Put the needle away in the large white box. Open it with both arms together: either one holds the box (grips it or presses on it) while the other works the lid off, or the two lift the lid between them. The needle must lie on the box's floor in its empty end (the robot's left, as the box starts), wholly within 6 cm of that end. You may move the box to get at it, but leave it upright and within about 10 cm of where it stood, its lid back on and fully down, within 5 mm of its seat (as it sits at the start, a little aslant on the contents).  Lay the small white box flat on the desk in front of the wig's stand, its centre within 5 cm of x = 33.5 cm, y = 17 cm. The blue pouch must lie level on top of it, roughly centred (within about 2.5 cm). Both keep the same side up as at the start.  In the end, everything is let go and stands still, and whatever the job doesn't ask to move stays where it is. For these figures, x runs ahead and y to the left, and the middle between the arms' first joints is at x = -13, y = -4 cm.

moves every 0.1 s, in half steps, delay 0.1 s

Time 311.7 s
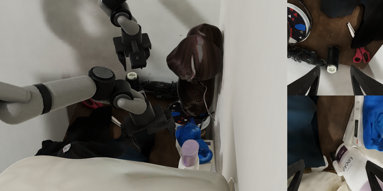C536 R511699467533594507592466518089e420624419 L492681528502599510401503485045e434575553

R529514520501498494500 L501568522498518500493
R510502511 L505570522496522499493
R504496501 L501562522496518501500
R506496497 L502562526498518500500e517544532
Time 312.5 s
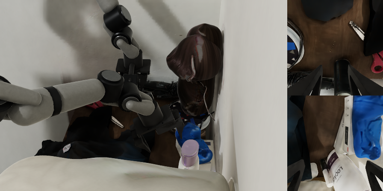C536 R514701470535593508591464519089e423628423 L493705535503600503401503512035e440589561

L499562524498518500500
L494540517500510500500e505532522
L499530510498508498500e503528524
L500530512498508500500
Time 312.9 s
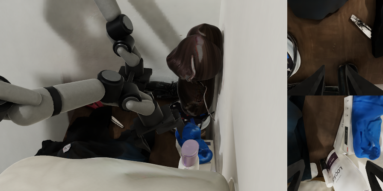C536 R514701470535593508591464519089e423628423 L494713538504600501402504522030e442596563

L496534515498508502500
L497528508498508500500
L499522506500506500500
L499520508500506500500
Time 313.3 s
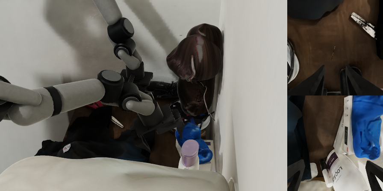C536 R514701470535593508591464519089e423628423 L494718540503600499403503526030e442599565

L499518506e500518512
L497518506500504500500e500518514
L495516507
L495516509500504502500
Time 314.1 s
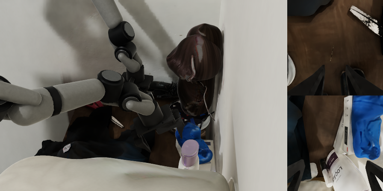C536 R514701470535593508591464519089e423628423 L494722542503600498405503530030e443603566

L498504500
L498504500
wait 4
L505512495
L507526493
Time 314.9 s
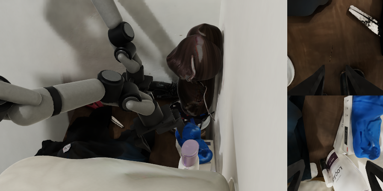C536 R514701470535593508591464519089e423628423 L494723542503600499405503530030e443604566

L507534491
L504530487
L504522487
L503516492
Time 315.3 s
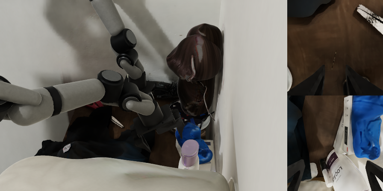C536 R514701470535593508591464519089e423628423 L495729541503600499404503529030e444608564

L501516496
L501514496
L501514496
L503514494
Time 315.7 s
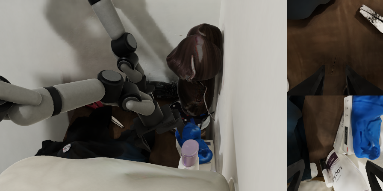C536 R514701470535593508591464519089e423628423 L495731541502600499404502529030e445611563

L503512495
L501508496
L503502495
L505500495
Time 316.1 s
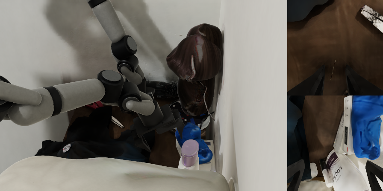C536 R514701470535593508591464519089e423628423 L495733541501600499404502529030e445613563

L505498495
L503498495
L501500496
hold
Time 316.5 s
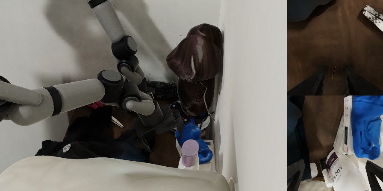C536 R514701470535593508591464519089e423628423 L495733541502600499405502530030e445613563

L502502498
L500506500
L500504500
hold
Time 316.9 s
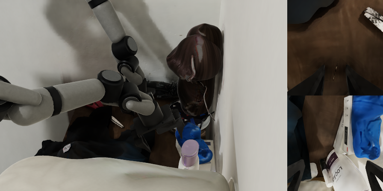C536 R514701470535593508591464519089e424628423 L495733541502600499405503530031e445613563

L498504502
hold
L498504500
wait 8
R524514513 L500504502500500500492
R548526526 L500504500500500500492
R540526529502498502500 L500504500500500498495
R536528539502494502500 L502500502499500496490
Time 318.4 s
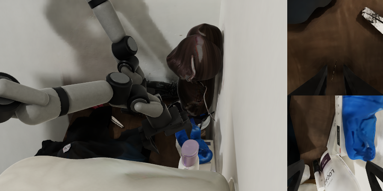C536 R522704472536593508591463519089e428631429 L495733541501600499405502530023e445613563

R547532536 L502500500499500496490
R536526527 L503496504499500496494
R525532535 L501496506502500498494
R529540532502496502500 L497498505502500500494
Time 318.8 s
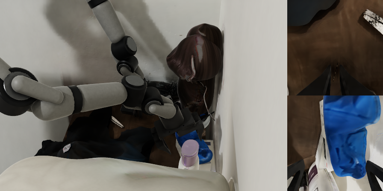C536 R530709477536593508590463521089e433634440 L495733540503600498405503530009e445613563

R524550527 L501498504500500500491
R516554528 L501498506
R510546527 L501492506
R507536521 L499484506
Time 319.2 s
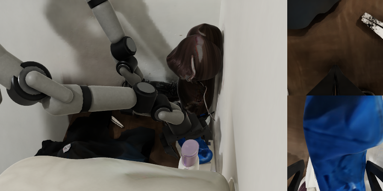C536 R535718480536593509590463521089e437637451 L495733539503600498405503531000e445612563

R506530515 L497470506
R506526511 L495464511
R500522512 L498470512
R496514515 L498476512
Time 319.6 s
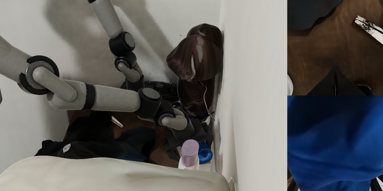C536 R537722481536593509590463520089e439637458 L494728539504600497405504532000e444608564

R495506511 L493480511
R497504505 L493480509
L495484511
R498504498 L497486510
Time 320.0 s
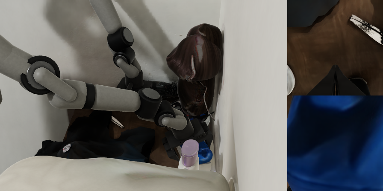C536 R537723482536593509590463521089e439638460 L493725539504600497405504532000e443605566

R498504500 L495486511
L495486509
L495486509
L497490508
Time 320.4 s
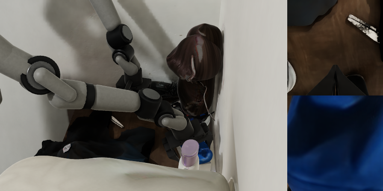C536 R536723482536593509590463521089e439638460 L492723539504600497405504532000e443603566

L497494510
L497498510
L497498510
L497498508
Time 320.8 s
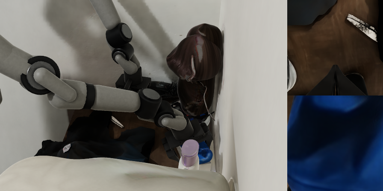C536 R536723482536593509590463521089e439638460 L492722539504600497405504532000e443602566

L499498508
L499498506
hold
hold
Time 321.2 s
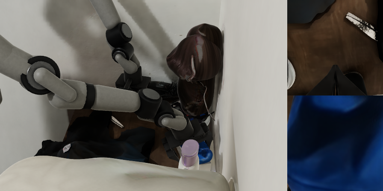C536 R536723482536593509590463521089e439638460 L492722540503600498405504531000e442602567

hold
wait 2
R494500497500500500494 L502478498504484499500
R485500496500500500494 L503454495508470499500
R493496491498502498481 L511438490510468497500
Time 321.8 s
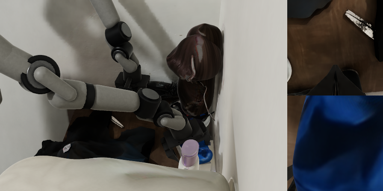C536 R534725485534593511591464522083e439638459 L491719541502600502402502520000e442599566

R501492482498504498484 L516434486507468495500
R504494487500504498485 L512438486507468495500
R503496494500502500490 L508440487508468497500
R501492494500502500490 L511440488508468497500
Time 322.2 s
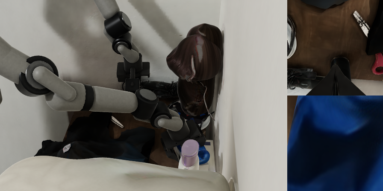C536 R534724483535593510591463522071e438637457 L492708541502600509400502498000e441594565

R500488498500500500490 L512438488507468495500
R495478497 L511438488509470495500
R494468499 L509438493509470495500
R486464500 L509432495507476491500
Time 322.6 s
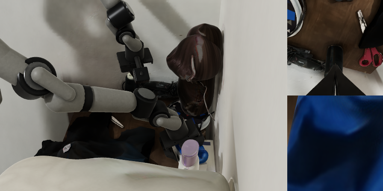C536 R532722483535593510591464522070e437637452 L493694541500599517404504471000e439588563

R477464497 L508426501507484489500
R473470496 L506428503507488489500
R487482492 L508428511507486489500
R499490492 L504426514507486489500
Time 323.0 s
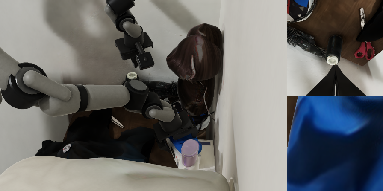C536 R528717484535593510590463522070e435636445 L493681542502598522409511461000e436581562

R501494496 L504428514507486489500
R502494500 L506426513507486489500
R502494500 L504426514507486491500
R502494500 L504430514505488491500
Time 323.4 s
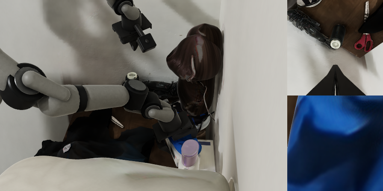C536 R528717483535593510591464522070e434635444 L492667545504596527414518452000e432575563

R502494500 L505454507503492494500
L503466506503494494500e484478486
L503466504503494495500e483476482
L511460505505496491500
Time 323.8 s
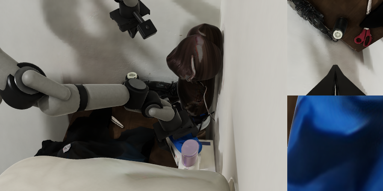C536 R528716483535593510591463521070e434635444 L491659548504595530418521447000e429571562

L508468497501496494500
L504478499
L506480501501498496500
L504482499e489486481
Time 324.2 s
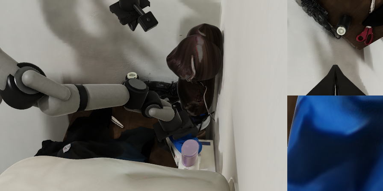C536 R528716483535593510591463521070e434635444 L491654548506595531420523445000e426568560

L506484499501498496500e489484477
L508484499
L505486493502500498500
L503488495
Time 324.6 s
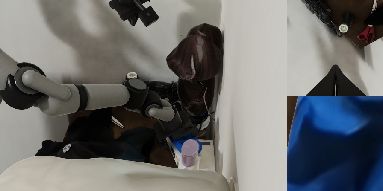C536 R528716483535593510591463521070e434635444 L491651549507594532421525444000e425566559

L505492495
L504496497
L504498497
L503498495
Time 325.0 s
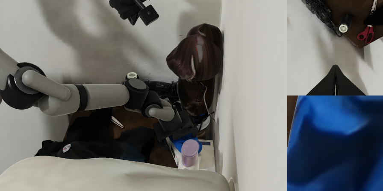C536 R528716483535593510591463521070e434635443 L492651549507594532421525444000e424566558

L503498495
L504498497
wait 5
R474498514
R445494526
R432496534
R462496515
R470496516
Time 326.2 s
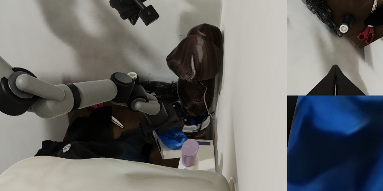C536 R516715490534593511591465523070e431635439 L492651549507594532421525444000e425566558

R462494532
R447496552
R461500566504508499490
R477502568506520499490
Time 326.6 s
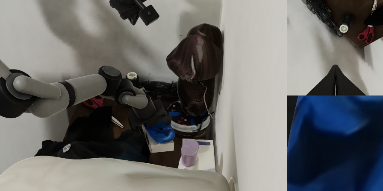C536 R509714496535593507591464519070e431636439 L492651549507594532421525444000e425566558

R483502569506518501490
R486506575506516503490
R492508576506518501490
R493510582506518501490
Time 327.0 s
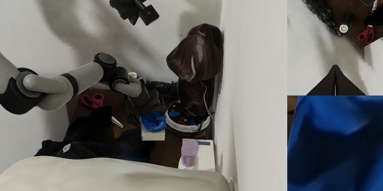C536 R506714509535593506593464504070e433640448 L492651549507594532421525444000e425566558

R496506557506510501490
R502504556506512499490
R506510558504520499490
R500514571504520499490
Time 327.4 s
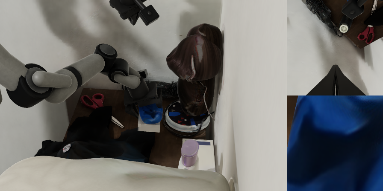C536 R506716519535594504594466492070e434644460 L492651549507594532421525444000e425566558

R496516585506508499490
R503522578
R504522558
R501524554
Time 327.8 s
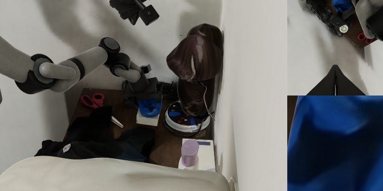C536 R506720533535594504593466487070e434646475 L492651549507594532421525444000e425566558

R505524550
R502524546
R499518538
R500516528
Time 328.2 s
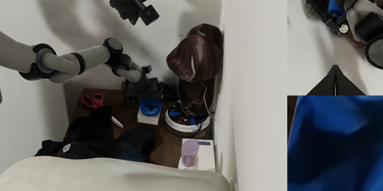C536 R507725540535594504593466487070e433644486 L492651549507594532421525444000e425566558

R501516522
R498518516
R498512512
R498508512e493514507
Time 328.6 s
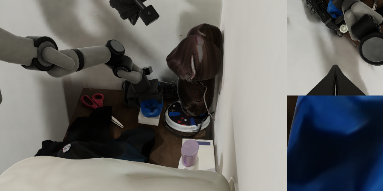C536 R507728542535594505593466487070e432643491 L492651549507594532421525444000e425566558

R499510508e493518505
R493516507
R495516507
R497512508
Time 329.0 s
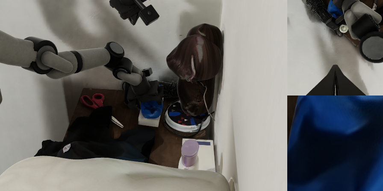C536 R508730542536593505593465487070e431644492 L492651549507594532421525444000e425566558

R495508509e490520503
R495506507e490522499
R494508503
R495508497
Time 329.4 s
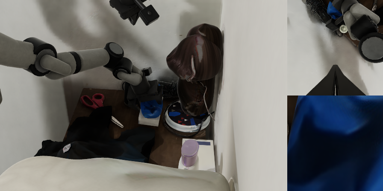C536 R508730544536593506593465487070e431646493 L492651549507594532421525444000e425566558

R496506499
R496506501
R496506499
R496504501
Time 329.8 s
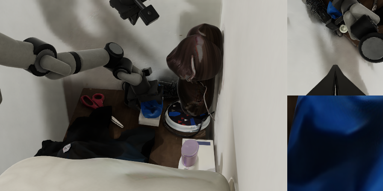C536 R508730543536593506593465487070e430646493 L492651549507594532421525444000e425566558

hold
hold
hold
R498500500500502502514
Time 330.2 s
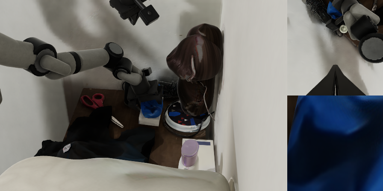C536 R508730544537593505593464488070e430646493 L492651549507594532421525444000e425566558

R498498500500502502509
R498500498500500500515
R496500499500500502509e493516493
R491484495500500502507
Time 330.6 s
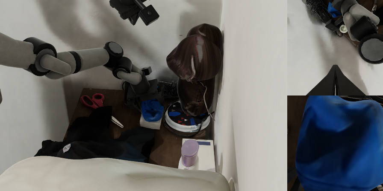C536 R507729544536593506593465487085e430647491 L492651549507594532421525444000e424565558

R485466496 Le496492484
R487444494510500499500 Le494492483
R494426489520502495500 L499498496
R494442485515502494500
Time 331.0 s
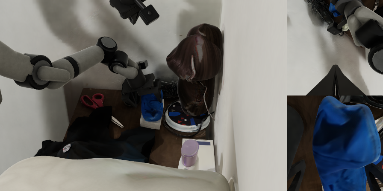C536 R503719545536592514593466484086e428653482 L492650549507594533421526444000e424565556

R495456464510506497493
R495452450510510497493
R502454455507508495500
R503466449499510496486
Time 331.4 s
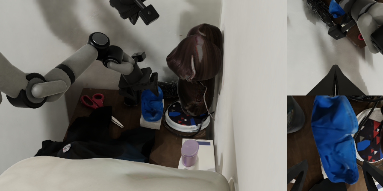C536 R502710538539590519591465478079e427657469 L492650549507594533421526444000e424565556

R503472435495514497486
R508466426493516495493 Le496496488
R508474454495510497500 Le496496488
R508474454495510497487
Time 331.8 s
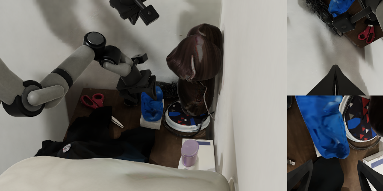C536 R502707526541590512588464470065e427657461 L491651549507594533421526444000e423564555

R506470443497514496487
R508464428495516495492
R508476453495510497500
R512478452495510497487 L502524484495504495500
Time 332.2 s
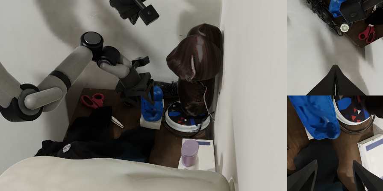C536 R502704516542590507586462464051e427656456 L492650549507594533421526444000e423564555

R514476440495514495487 L502548467489508491500
R518472425495518495492 L499562464487510492500
R519484431499520492492 L496566468487510492500
R520490443503522490492 L499564466486510490500
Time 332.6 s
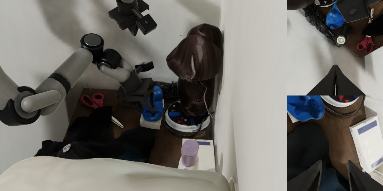C536 R504700503545590499580460456034e426655451 L493660541517596524419527447000e426567557

R517496449505522489495 L497566464486510490500
R507500467503514494500 L497546480493506495500
R515502464503516492492 L499546480491506495500
R523502459505522489492 L506556471488510489500
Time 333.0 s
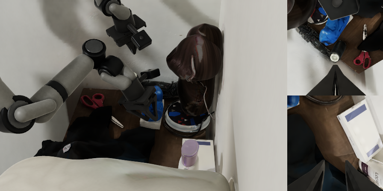C536 R507702495548587496572458445026e423659449 L494669534524596515418528450000e429571559

R525506450505524489500 L503570465486512490500
R513504476503514492500 L496550484494506497500
R517504475505514489493 L508546485493500493500
R527506464506520487493 L521552475486498488500
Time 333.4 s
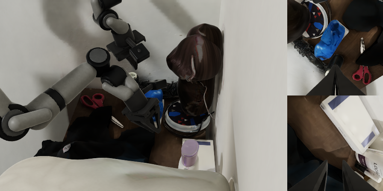C536 R510705487552585491562456435018e419665451 L495679528531595506417530452000e433577561

R528510452507524489495 L518564469484498490500
R524514456505522489494 L524562472483492490500
R526516456505524489494 L536558471480488489500
R524516454505524489500 L535556475483486490500e528546484
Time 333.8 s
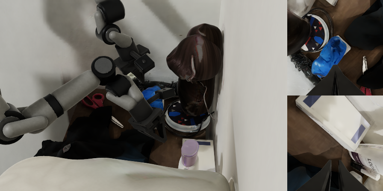C536 R515708476556581485546454424006e415671456 L501690522539592495422530444000e438585561

R521514463507522489495 L533556475483486490500e526546480
R520514469509522489495 L536554471482488488500
R518516467509522491500 L535558475483488490500
R517514475513520490500 L535558475481488491500
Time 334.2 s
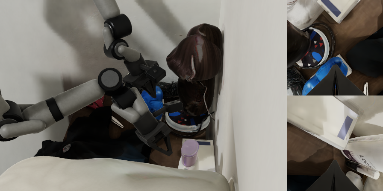C536 R519711468559579480530456415000e412675464 L510700517547587487430527433000e443595558

R516512482517518490500e493508551 L539558472481486491500
R512512486517516492500 L537556475483486490500e516558472
R510514486517518492500 L535558475483488490500e513558466
R512510486519518491500 L533556475485492492500
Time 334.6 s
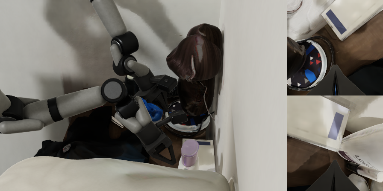C536 R521715463561577481516465408000e411676472 L520709512556580480440523424000e447607555

R511512490517516492500 L528554480487492496500
R508504497509510495500 L512536486492496499500
R506504497509508495500 L512528488
R507502493509508495500 L518526496
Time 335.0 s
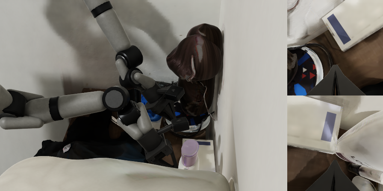C536 R522717462562577483508472404000e411676477 L524716510558578478443520420000e448615551

R507504489507510495500 L518526496
R507502495505508495500 L509526495e500520472
R508500499506506497500 L505522493e498516472
R506500497506504497500 L505516493
